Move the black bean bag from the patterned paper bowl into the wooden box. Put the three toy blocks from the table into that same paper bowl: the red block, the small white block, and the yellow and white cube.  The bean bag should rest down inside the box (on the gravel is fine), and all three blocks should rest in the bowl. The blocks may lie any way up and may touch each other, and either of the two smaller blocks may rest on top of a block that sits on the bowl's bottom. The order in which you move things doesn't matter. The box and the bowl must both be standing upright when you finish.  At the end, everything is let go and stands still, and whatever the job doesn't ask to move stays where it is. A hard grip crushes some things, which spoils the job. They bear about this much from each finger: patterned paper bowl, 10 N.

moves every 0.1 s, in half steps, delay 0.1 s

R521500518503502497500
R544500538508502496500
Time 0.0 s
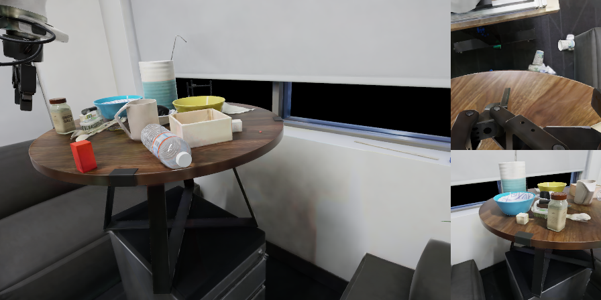C522 R373533405478596486432495573088e347446304

R580502568513504492495
R611500589516506491495
R631500604518506489493
R640500614518506491500
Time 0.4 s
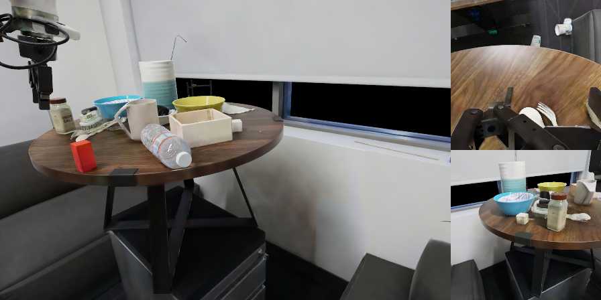C522 R380533411481598493434493575082e348445307

R641500619518506489495
R640500620518506489500
R640500620518504489494
R641500619518504489500
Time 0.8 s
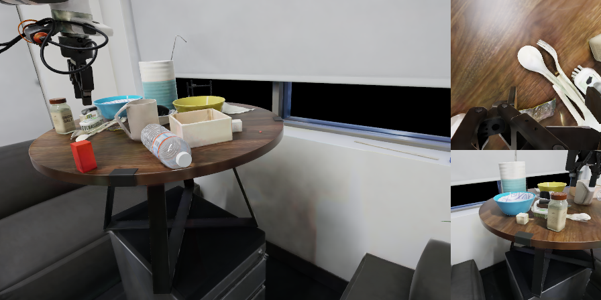C522 R401533429487599506437487577077e357442320

R641500619518504489493
R641502619519506488500
R641506619519504488495
R639512618517504487500
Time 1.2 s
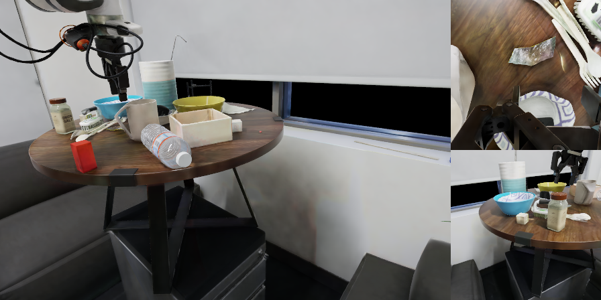C522 R420534445493598517440482578070e366441333

R620524601514502490500
R602536584509502493500
R570528556506500496500
R543516534
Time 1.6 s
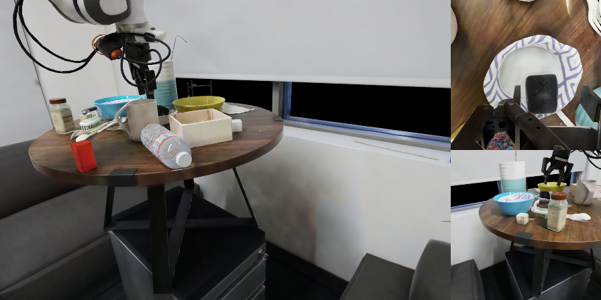C522 R435538459497597524441479578068e375444343

R527500520
R518492510
R514490507
R513492505
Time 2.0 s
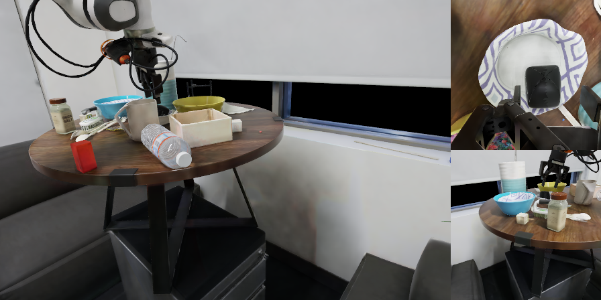C522 R438540462498597525442478578068e378445347

R512496502
R510498501
R506502500
R504502501
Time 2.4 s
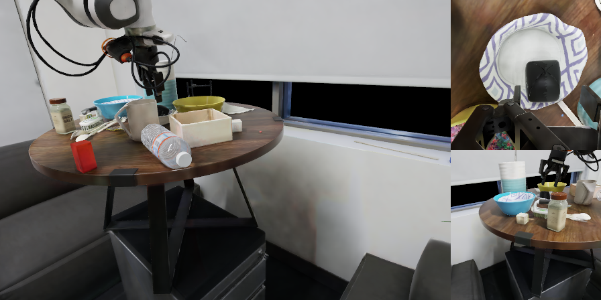C522 R439539462499597526441479578068e378445347

hold
hold
hold
hold
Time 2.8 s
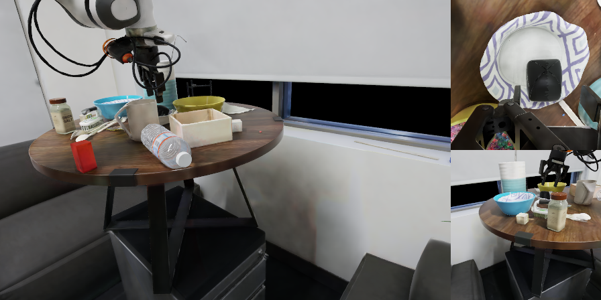C522 R440539462499597525440479578068e379446347

hold
R502514505
R506530508500504500500
R504546512
R503554516
R499554515
R495548513
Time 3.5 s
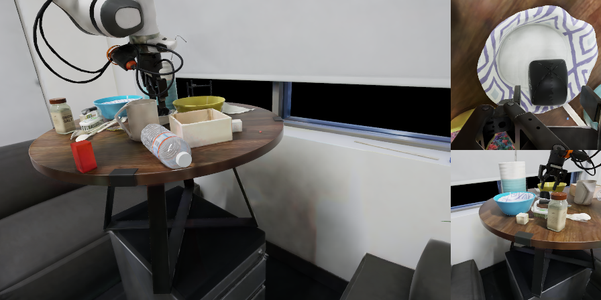C522 R441545464499597525441479578068e381447350

R492538510
R490532509
R490520505
R489510502
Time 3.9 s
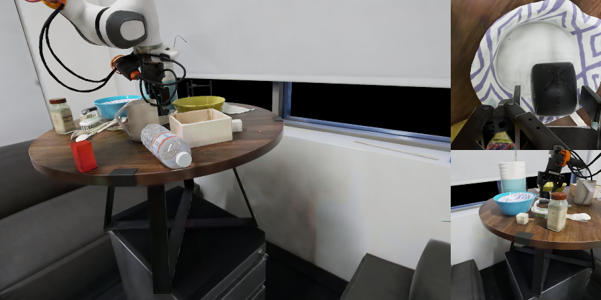C522 R442551465499597525441479578068e383448353

R489504501
R487500500
R487500500
R487500500
R490502499
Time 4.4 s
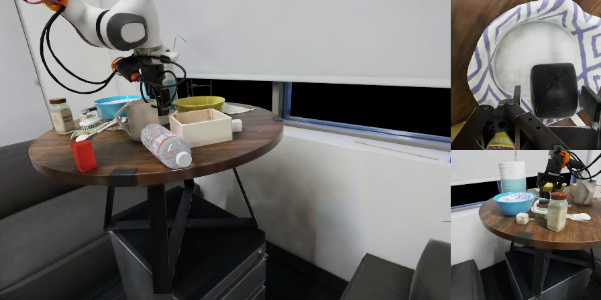C522 R442551466499597525441479578068e383449353

R491502495
R494502494
R496498492
R498496493
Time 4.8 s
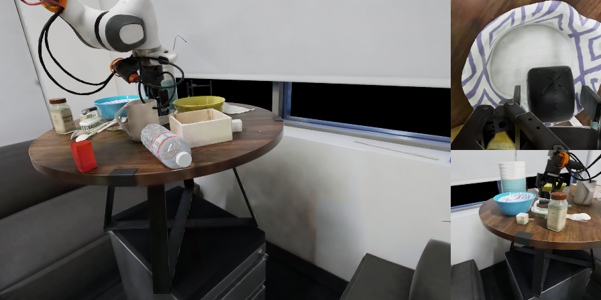C522 R441552466499597525442479578068e383449353

R500494494
R499494496
R501498496
hold
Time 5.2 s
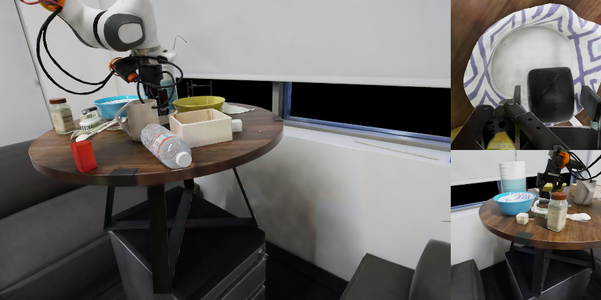C522 R440551466499597526442479579068e383448353

hold
hold
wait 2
R502500501500500500460
R502500501500500500460
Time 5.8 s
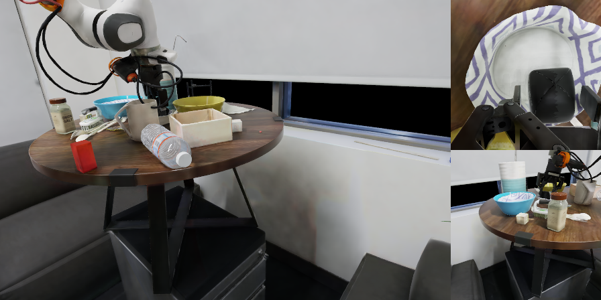C522 R440551465499597525442479579066e382448353

R501500503500500500460
R501500503500500500460
R499500502500500500460
R499502502500500500460
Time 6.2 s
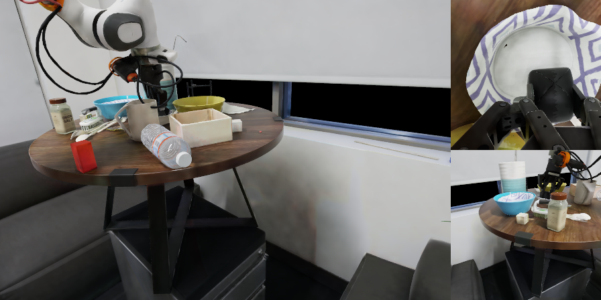C522 R440551465499597526442479579042e382448352

R499502502500500500460
R499502502500500500460
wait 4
R499476496
R499450489
R502406477
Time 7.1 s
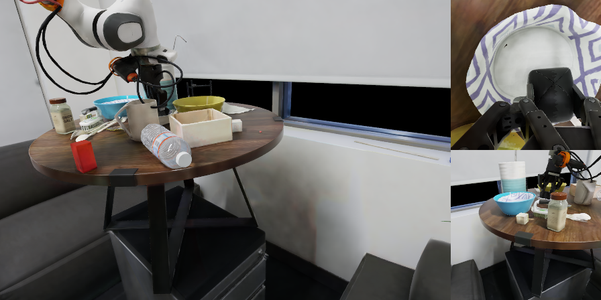C522 R440551465500597526442479579042e382448352

R499366466
R511348443497492501490
R520344424497484503490
R547390400497464503490
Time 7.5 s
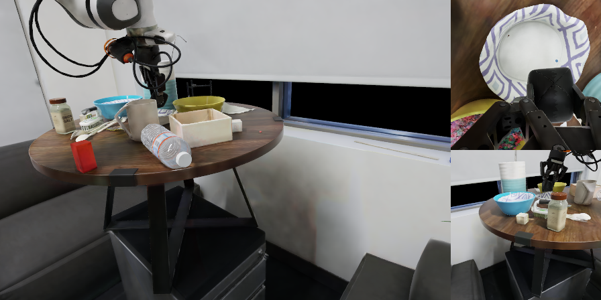C522 R442536462500597526441479578042e379445347

R570438384499448504490
R584482379500436506490
R588506380500430506490
R586512386502428507490
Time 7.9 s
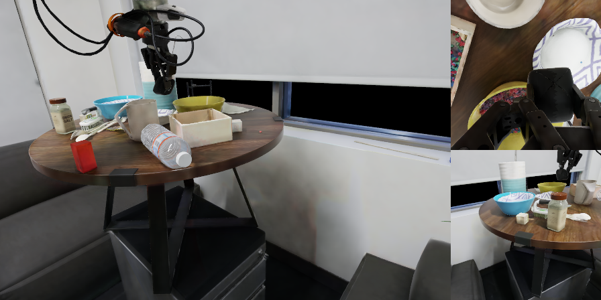C522 R453526444496597523425482563042e377443340

R585510394502426507490
R585508402504426508490
R587506407504426508490
R577504423504434508490
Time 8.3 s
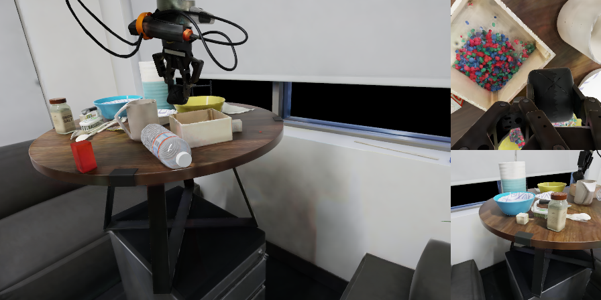C522 R467530424488598519408482534042e381444339

R568500439506444506490
R542494470504462506490
R519490494504476506490
R504484508504484506490
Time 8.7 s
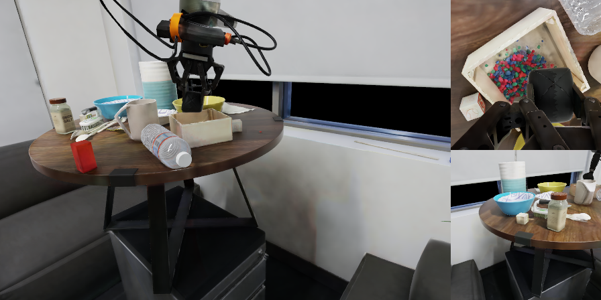C522 R477533413483597515403481512042e387446340

R498482512504488506490
R496482511504490506490
R496482511504492506490
R499486510505494504490
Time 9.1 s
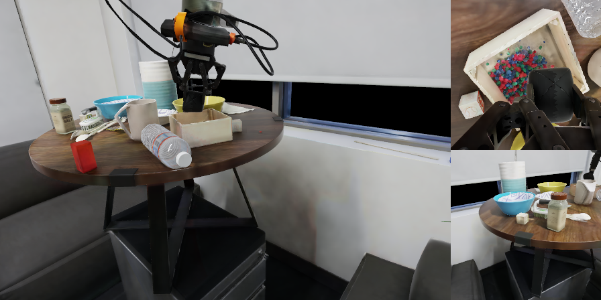C522 R477532413482597515402480508042e388447341

R501492509
R501498503
hold
hold
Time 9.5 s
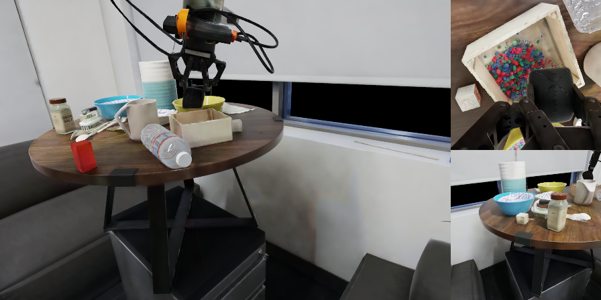C522 R477531414480597516402479505042e389447342

hold
hold
hold
hold
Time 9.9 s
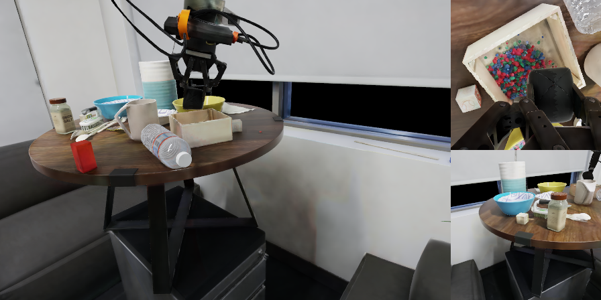C522 R477531414480597516402479505042e389447342

R496520499
R492542497
R492566497
R496582499
R500584500
R502578501
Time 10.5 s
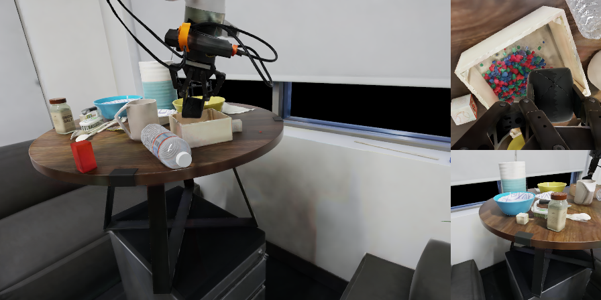C522 R476538414478596515403477505042e390448343

R502562501
R502550501
R502532501
R501518498502502494490
